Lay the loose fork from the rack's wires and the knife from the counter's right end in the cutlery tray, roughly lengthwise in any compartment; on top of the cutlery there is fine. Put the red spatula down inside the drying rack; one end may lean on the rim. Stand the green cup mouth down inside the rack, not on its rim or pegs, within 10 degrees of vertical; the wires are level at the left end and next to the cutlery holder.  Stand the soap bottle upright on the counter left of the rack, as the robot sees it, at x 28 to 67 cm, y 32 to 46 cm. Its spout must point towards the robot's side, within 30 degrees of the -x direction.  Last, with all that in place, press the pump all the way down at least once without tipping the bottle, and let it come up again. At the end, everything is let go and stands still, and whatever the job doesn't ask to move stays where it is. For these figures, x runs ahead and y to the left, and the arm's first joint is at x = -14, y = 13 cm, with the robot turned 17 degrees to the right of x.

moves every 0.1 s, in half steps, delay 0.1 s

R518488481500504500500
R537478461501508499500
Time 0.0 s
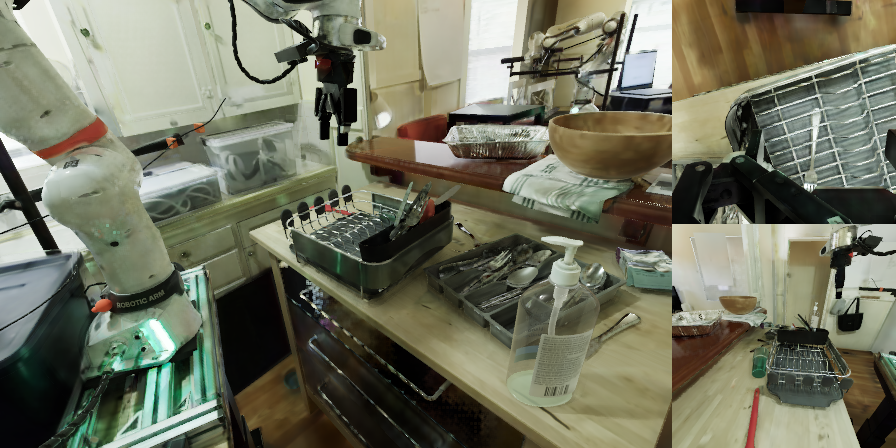C526 R494538420485599492458501591085e395451379

R572476424502518496500
R597478393502526496500
R618490374502534496500
R627500369502538496500
R634508371500540494475
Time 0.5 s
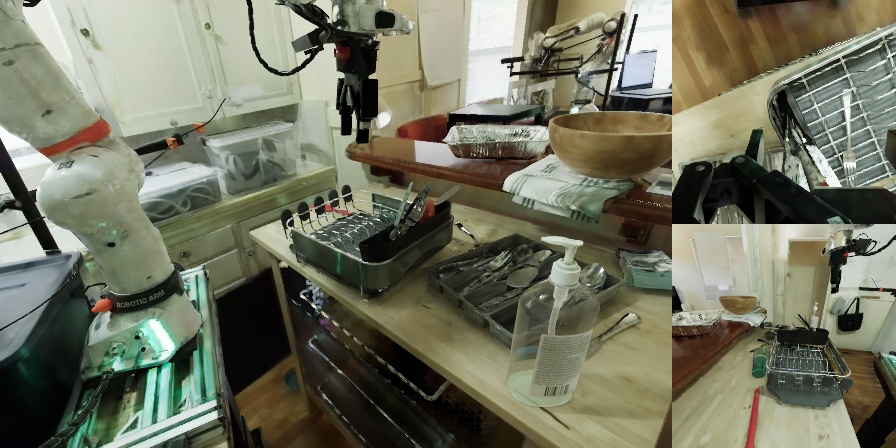C526 R506534404487599497473500596085e399451379

R636514373499544493475
R639516376498548491477
R639516379499552490487
R640518381500554492500
R642520382500554492500
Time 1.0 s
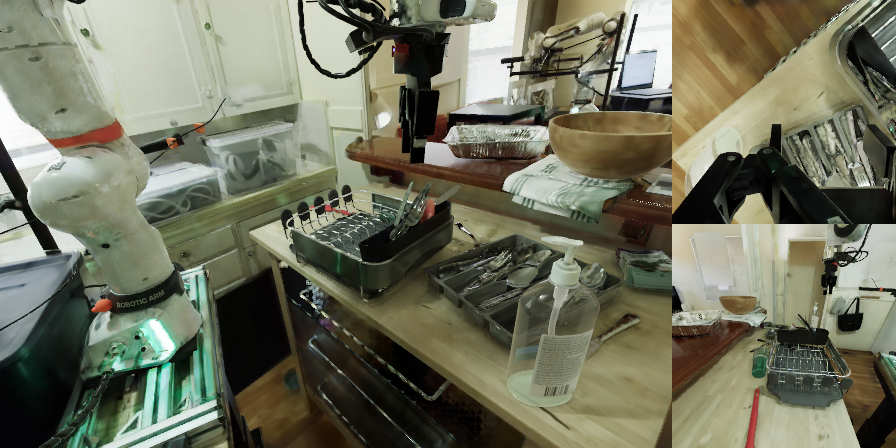C526 R529537378492600499501501600060e415453380

R642522379500554492500
R645526380498552491500
R643530381498548491500
R643534381498544491500
R628540397497536494500
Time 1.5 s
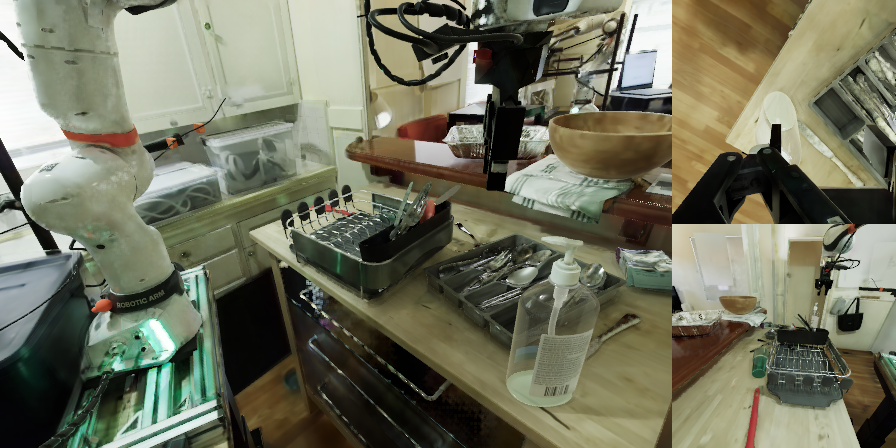C526 R551541354497600501532500595060e435460379

R613546411497530494500
R584548440497520497500
R560548465499514499500
R540536485500510497500
R527522494500506497500
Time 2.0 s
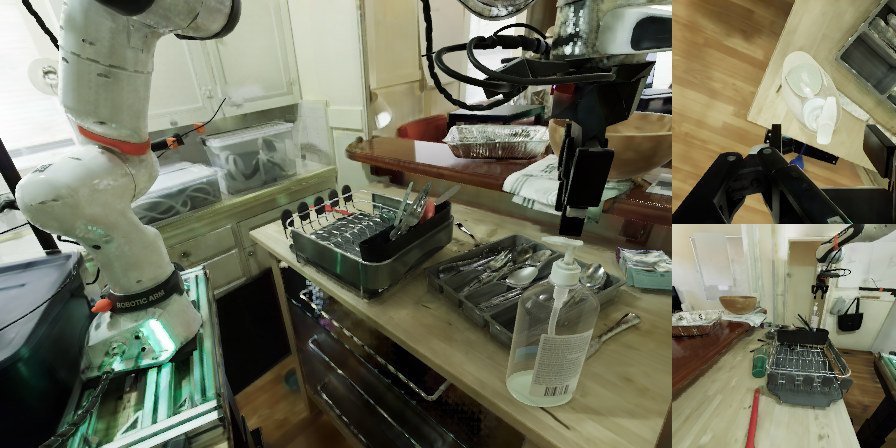C526 R565551340498600500545501589060e451470376

R519508497502506496500
R514500498502506496500
R511498498502506496500
R511498498
R511498498
R511498498
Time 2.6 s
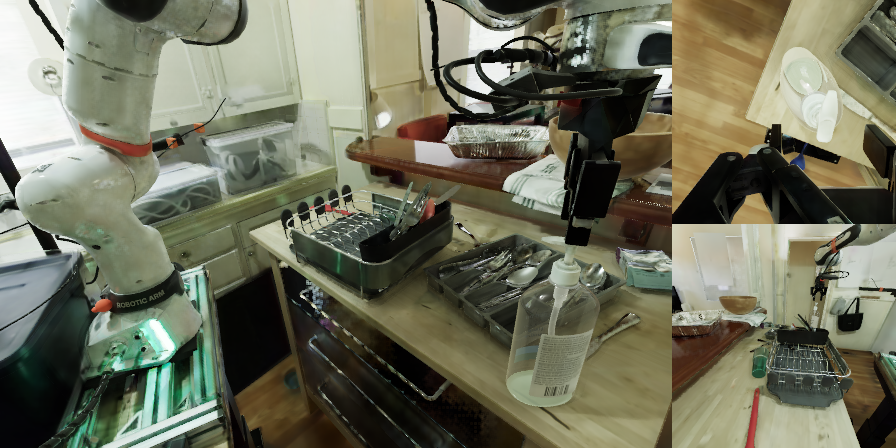C526 R567553340499600500546501589060e453472376

R509500498
R506502497
R504502499
hold
hold
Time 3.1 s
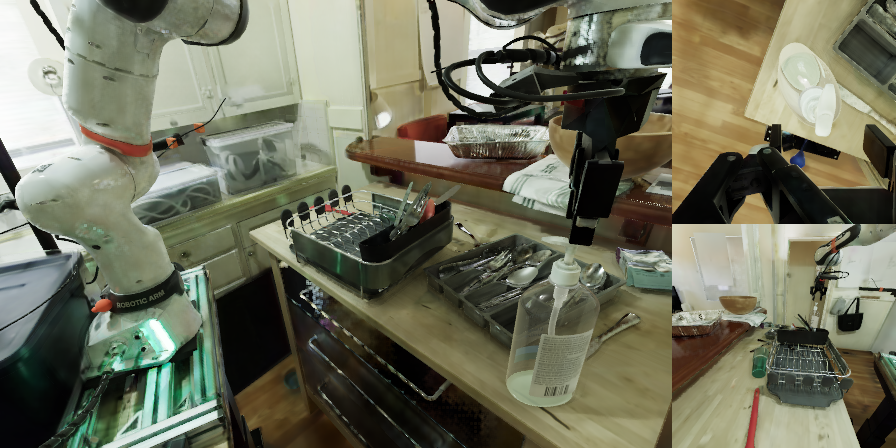C526 R568553340500600500548500588060e454472376

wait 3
R501520504
R504540507499500499500
R505560509
R499574511
R494570514
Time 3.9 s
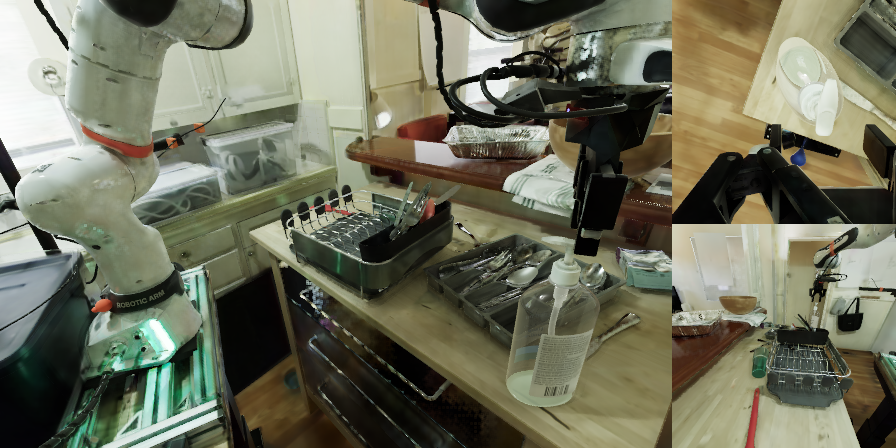C526 R570558339501600499548500588060e455474376

R491560514501500499500
R489544515
R488532516
R488522516
R488518516
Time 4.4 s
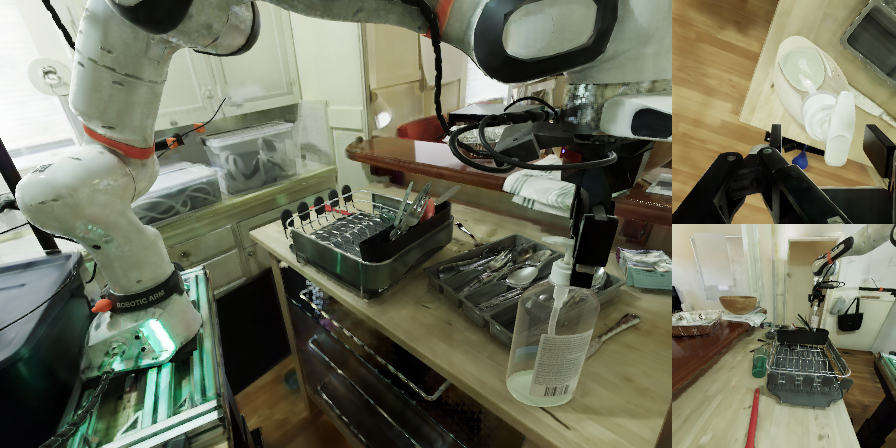C526 R570567339501600499549500587060e457476376

R484518515501498501500
R481518515501498504500
R481516515501498504460
R484512515501498501460
R484508515501498501460
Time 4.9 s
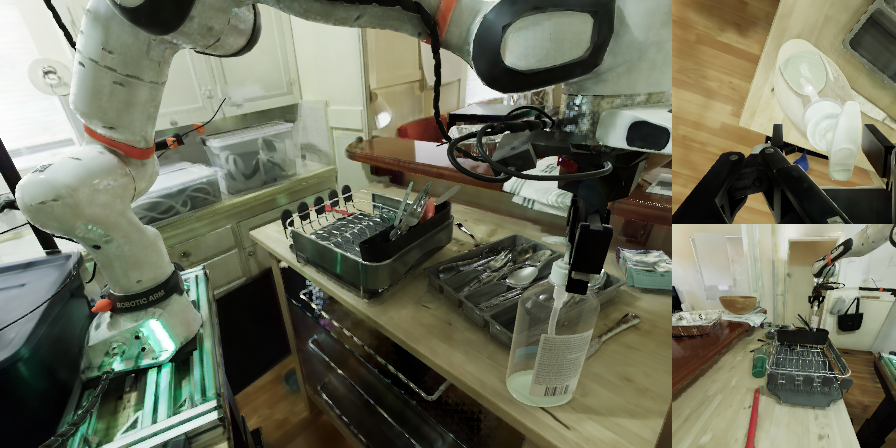C526 R570570339500600499549500587053e458476376

R485504513501498501460
R487504515501498501462
R487504515501498501470
R485504513501498501471
R487502512501498501471
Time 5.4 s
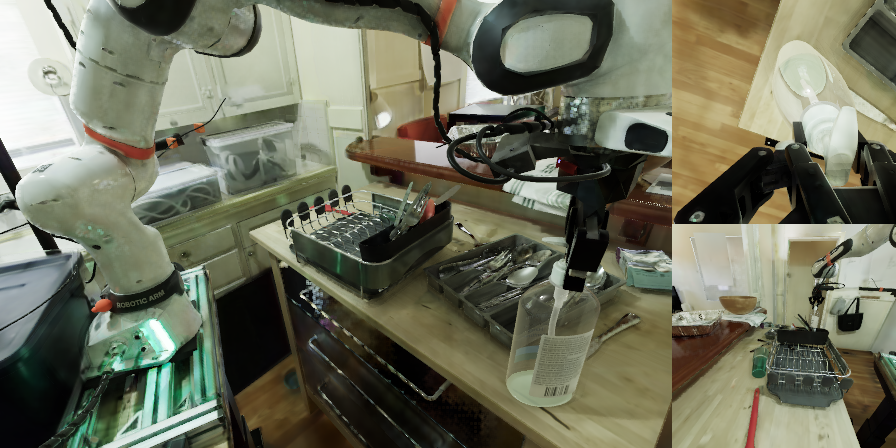C526 R569570340500600499549500587029e457476376

R487502509
R490504507
R491504502
R494504500
R496504498
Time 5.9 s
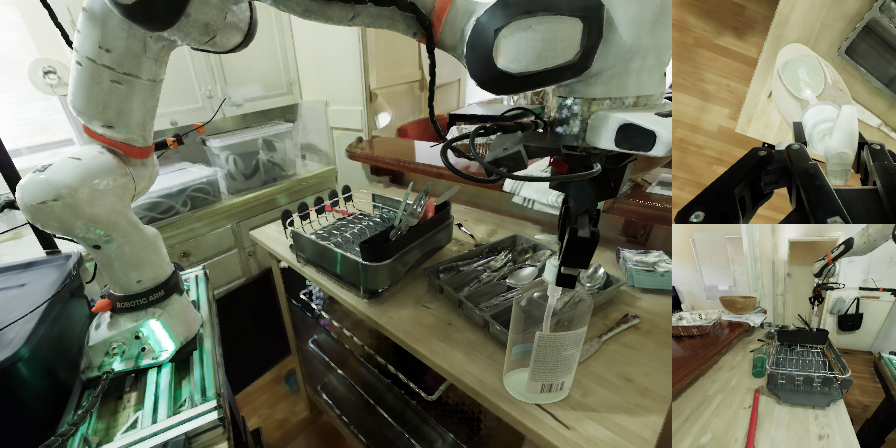C526 R568570342500600500548500588029e456475376

R497504497
R499504496
R499504496
R499504496
R499504496
R499504496
R499504496
R497470497499498501490
R497436497499496501490
R480388508499484501490
R467342517500472500490
R439322537500458500490
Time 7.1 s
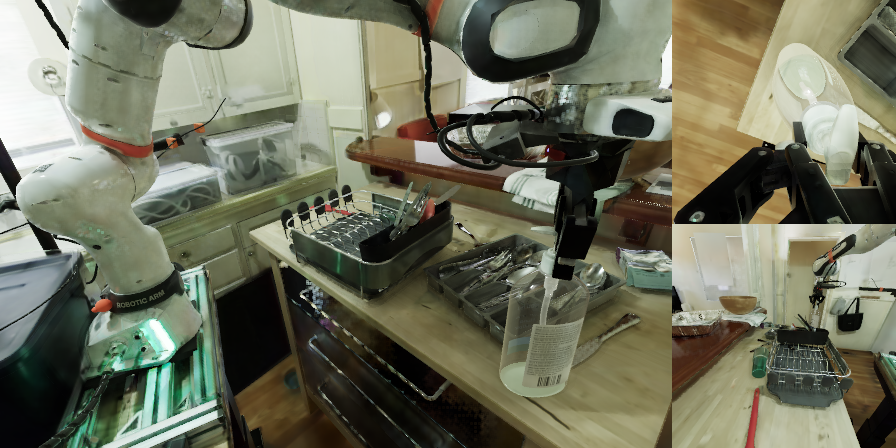C526 R566565343499600500545501589029e453472377

R415320550501450499490
R391342567500442500490
R373364577501438501490
R361388588501432501490
R355402594501430501490
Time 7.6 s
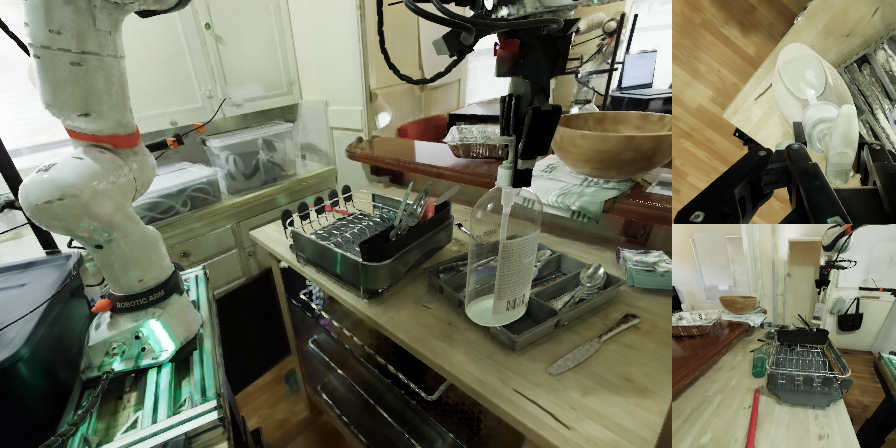C526 R552537354500600499514501599029e434459378

R354414598501428499490
R355418599501428499490
R358426602501430499490
R359430604501432499490
R363436605500436497490
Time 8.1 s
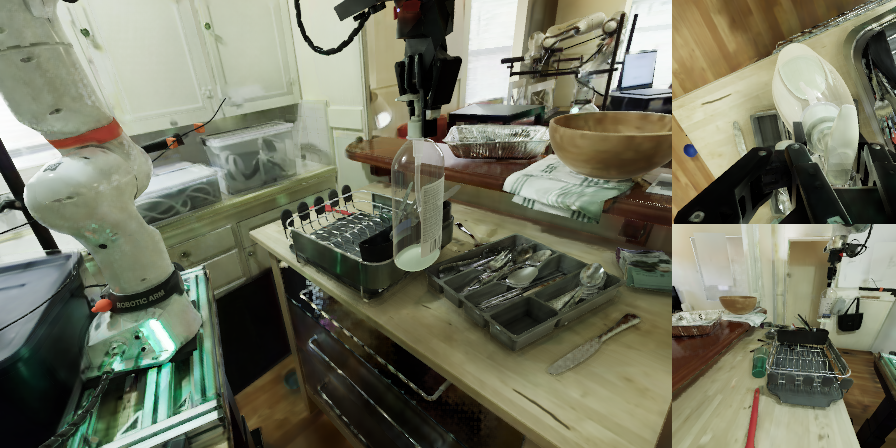C526 R527525376498600500469500595029e408451379

R369438606500438497490
R374442609500444497490
R379446610500450497490
R384450613502462496490
R388454618502474496490
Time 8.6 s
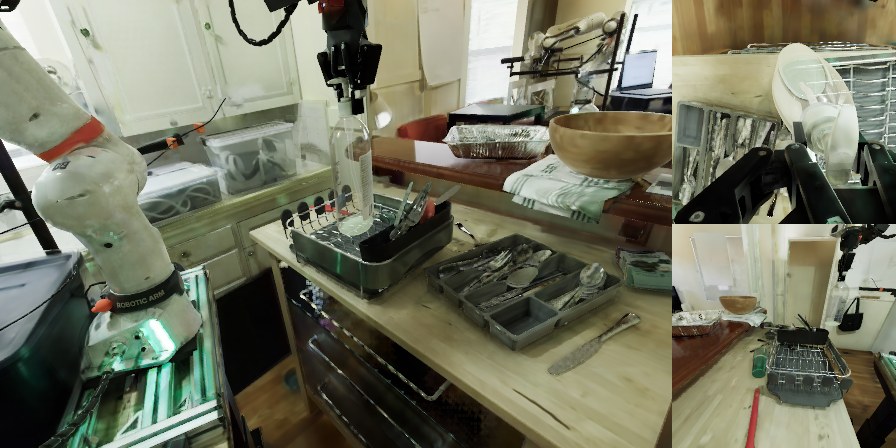C526 R502518401498600499436500577029e387452376

R392458625503486497490
R393460632504496499490
R398462638506502500490
R403466643506504500490
R407470644506506500490
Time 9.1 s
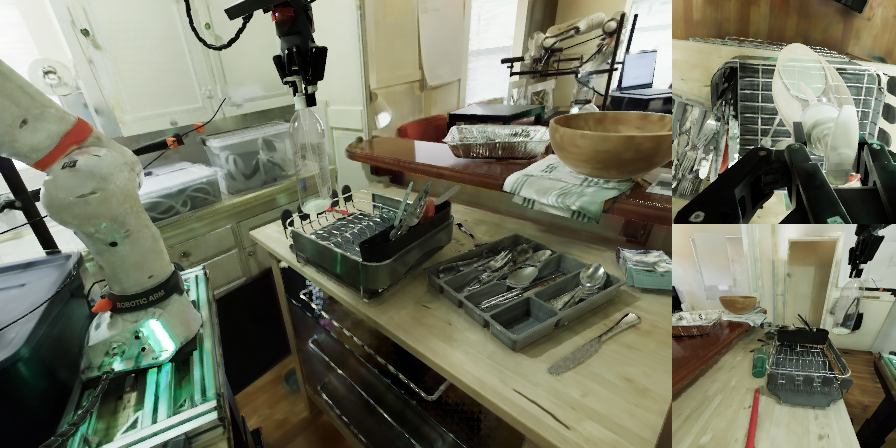C526 R481516426500600497428502570029e375454373

R411474649506506500490
R413480652507506502490
R419484658507504502490
R428492665507504502490
R438496673508504500490
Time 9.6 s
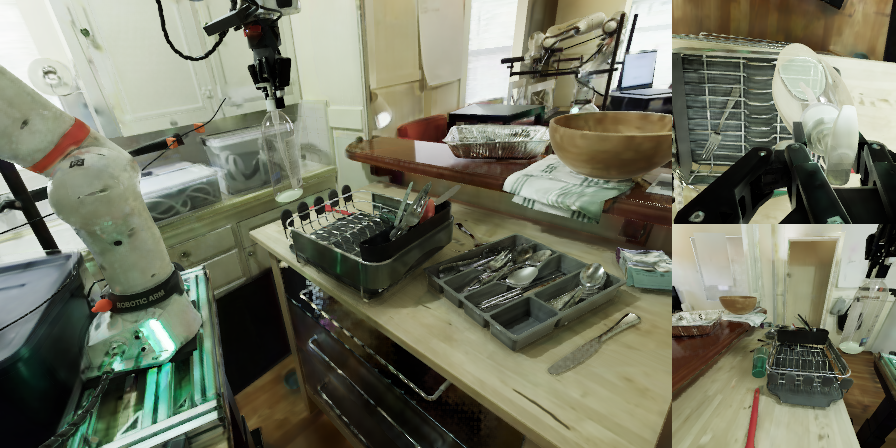C526 R461519453501600496429503570029e373455374

R445506680508504503490
R450512686510504505490
R454526688510504508490
R458536689510504508490
R466556680508504509490
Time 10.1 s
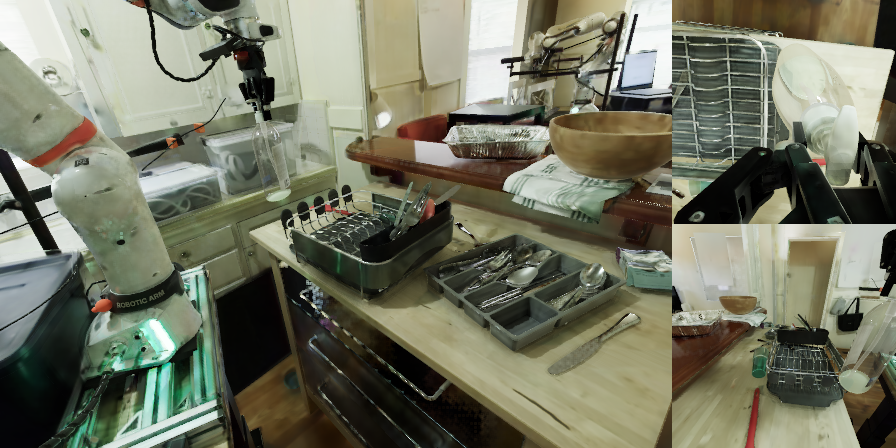C526 R447529480503600496429505570030e380453381

R473570673507504507490
R486592651507504507490
R492610637507504507490
R502616609507504507490
R509620587507504507490
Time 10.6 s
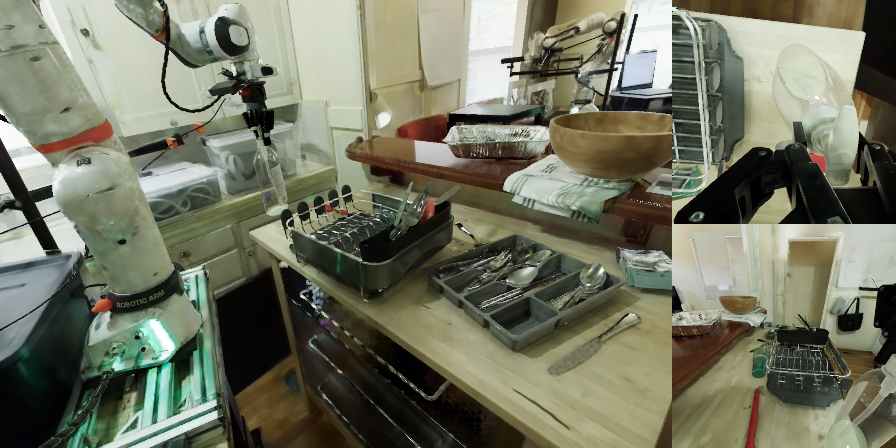C526 R439551502503600497428504570030e396452395

R514594566508506506490
R516570550507506505490
R518526543508506503490
R519496539507506502490
R518484535507506502490
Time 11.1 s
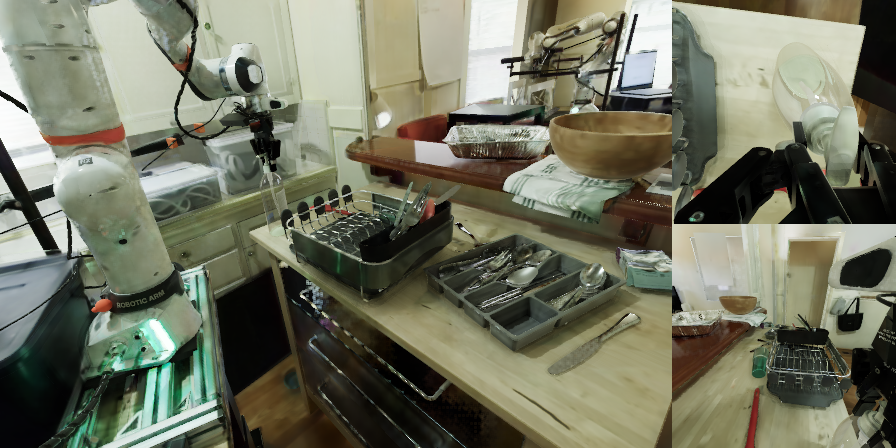C526 R438570507500600497428503569030e409454404

R518484532507506502490
R518490532507506502490
R518496532507506502490
R517504528504506502490
R517508528504506502490
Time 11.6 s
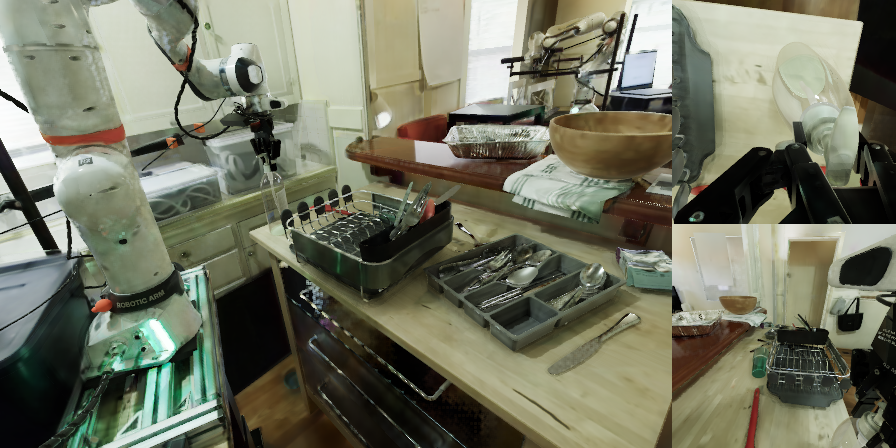C526 R438570508501600498428502569030e409454404

R516508526504506502540
R514508525503506503540
R514508525504504504540
R516504523504504504533
R517494522504504502524
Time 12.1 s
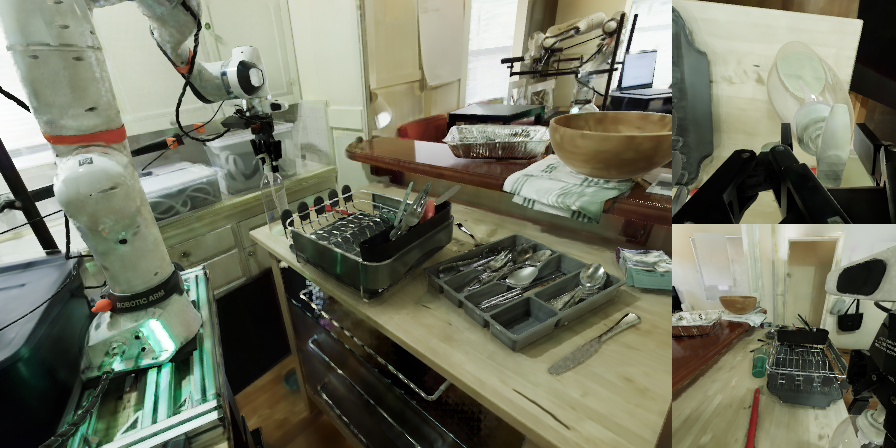C526 R438572509500600498429502570051e410455405

R519488521503504500514
R517484519503504500505
R512488516
R507492510
R500498503
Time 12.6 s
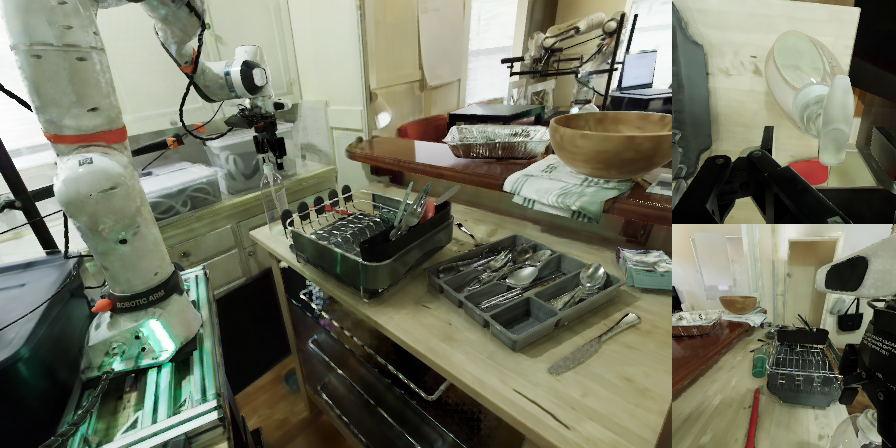C526 R441571511500600500430500571070e411455405

hold
R496500496
R497500494
R499498496
R500498494
R499498496
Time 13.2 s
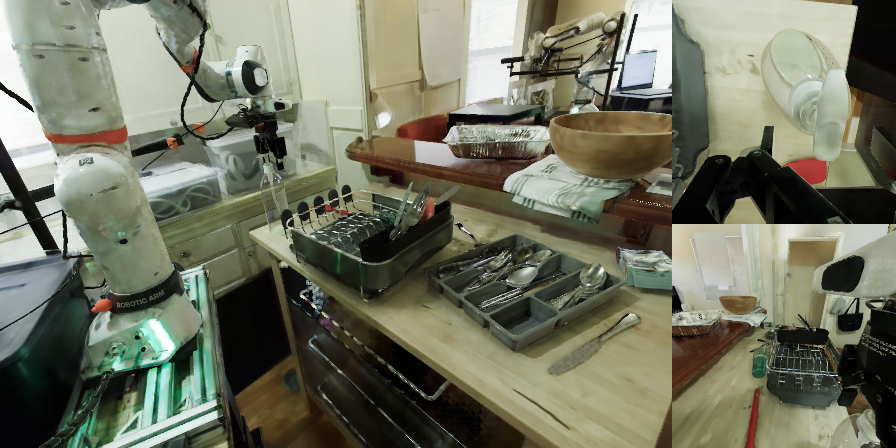C526 R440571512500600500430500571070e412455406

hold
hold
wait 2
R501464499
R501430499
R503392497
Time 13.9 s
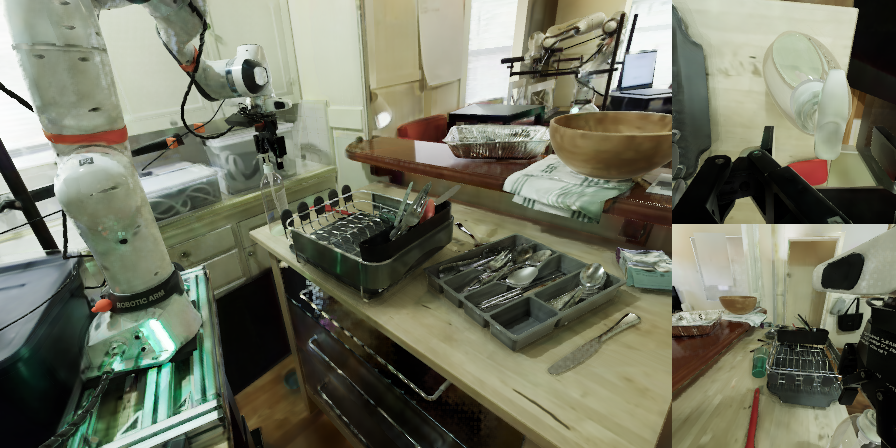C526 R440569512500600499430500571070e411455405

R503366492
R520378474501502499500
R537402458
R571446430503506497500
R598482408501508499500
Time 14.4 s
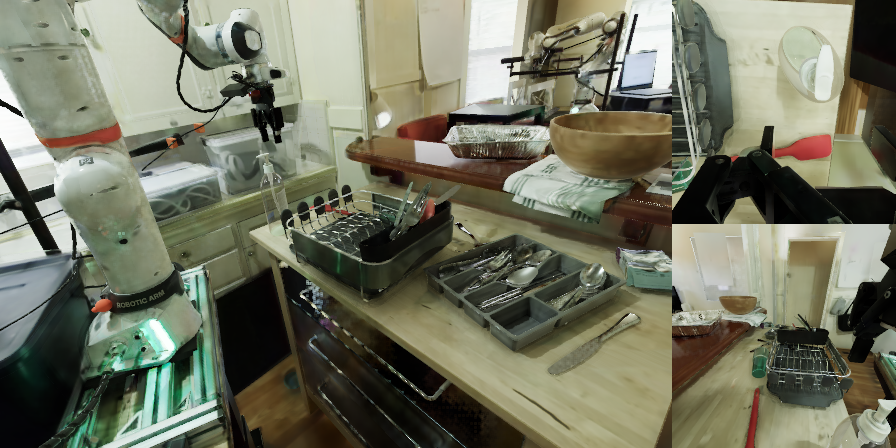C526 R444549509502600499433502574070e405453400

R619518390503512497500
R625544379502514496500
R625560379503516494460
R623570383503516492460
R623576386503516489460
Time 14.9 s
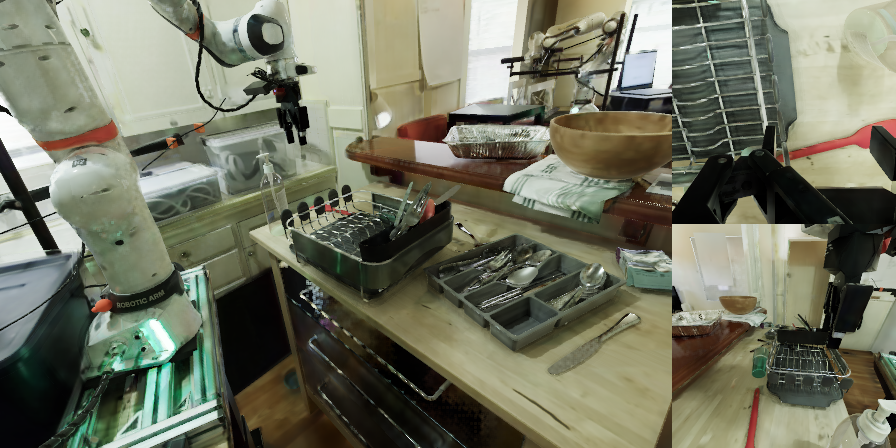C526 R468551490503600497443504582063e403452395

R623580386504516486469
R623582388504516486478
R623588391502516487488
R623592394501516489500
R622598400501516489500
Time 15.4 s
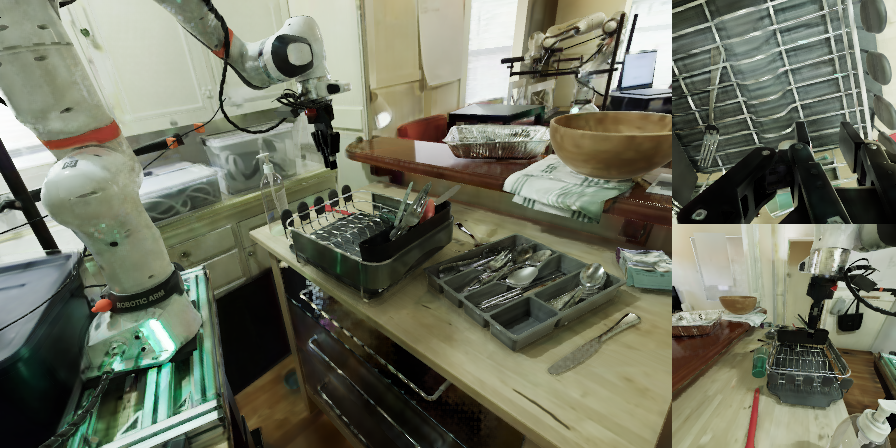C526 R492564468509599495456508589026e408452393

R621604404502516490500
R619606408502516490500
R607608419502514493500
R595606430503512494500
R568594459504508496500
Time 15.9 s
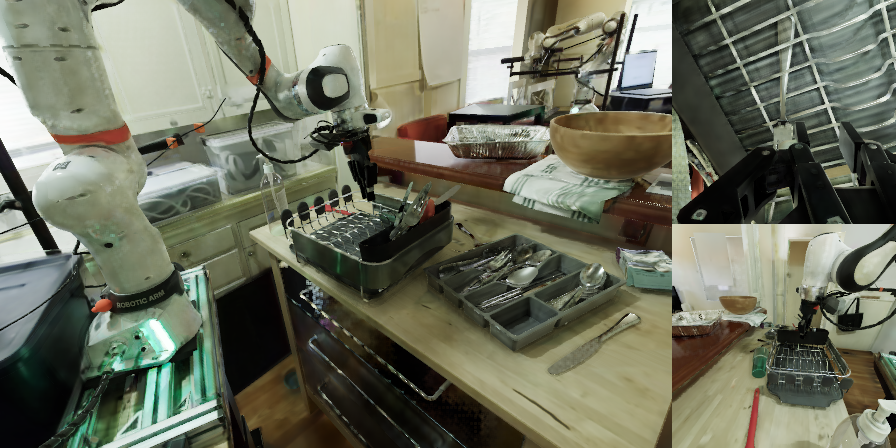C526 R514581448513599491467513593026e422455394

R549580483504504496500
R531558501504500496500
R519538509504500496500
R514522512504500496500
R511510509504498496500
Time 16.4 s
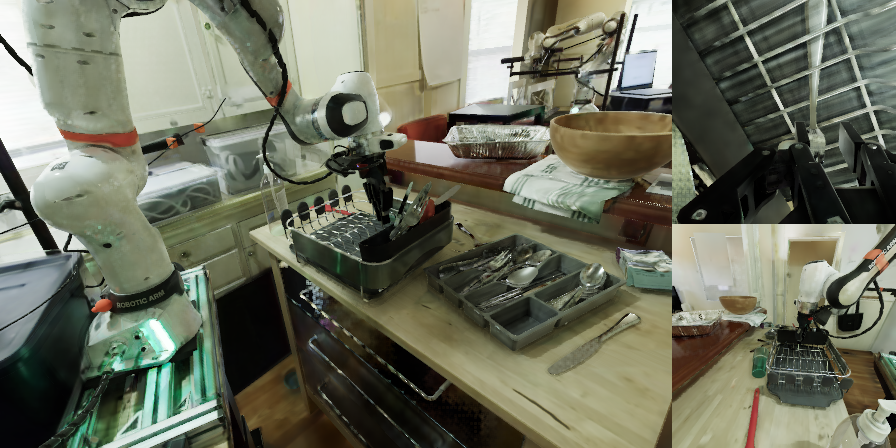C526 R520593443513599490470513594026e432459395

R508506509504498496500
R508506509504498496500
R507506507504498496500
R507508507504498496500
R504508504
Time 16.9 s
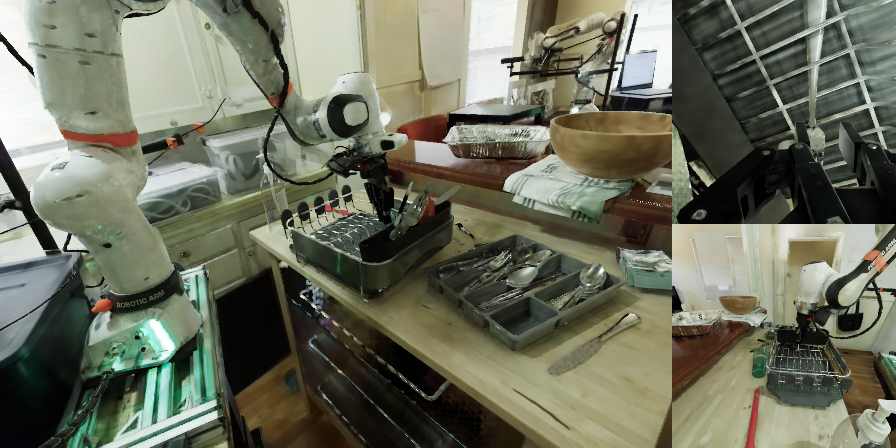C526 R521593443514599491470513594026e433460396

R501508501
R499506499
R497502497
R497500497
R496498498
